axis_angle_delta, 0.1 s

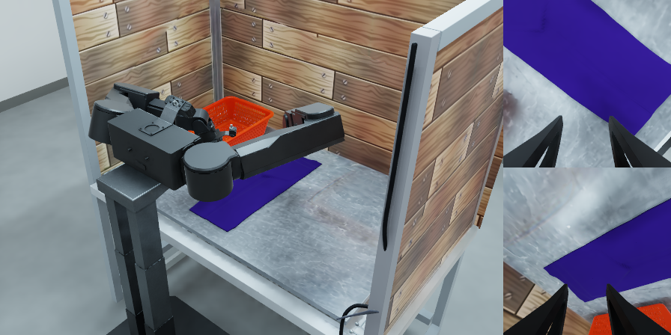R 558 -89 168, 20 7 -98, -79 60 -13, 40. L 365 114 160, 24 -27 -93, -80 -60 -3, 49. Camera -787 -993 1208, 64 53 -56, 64 -77 0

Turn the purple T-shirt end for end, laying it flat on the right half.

right position: 0.9 -0.1 -1.3; rotation: -0.63 -0.21 0.74 3.9; gripper: 3.9
left position: -2.8 -1.5 -1.1; rotation: 0.27 0.16 -0.95 7.4; gripper: 5.0
